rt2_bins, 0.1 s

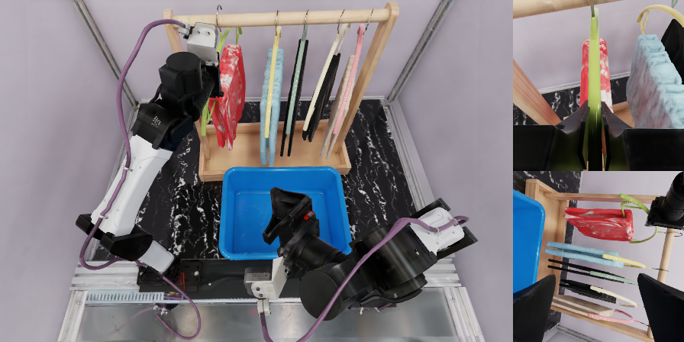R 32 -15 459, 62 70 -36, 33 18 93, 88. L 388 123 491, 97 -20 -12, -20 -98 -3, 10. Camera -165 22 957, 50 0 -87, -1 -100 -1

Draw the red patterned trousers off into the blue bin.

0 128 128 128 128 128 128 0 128 128 128 128 128 128 255
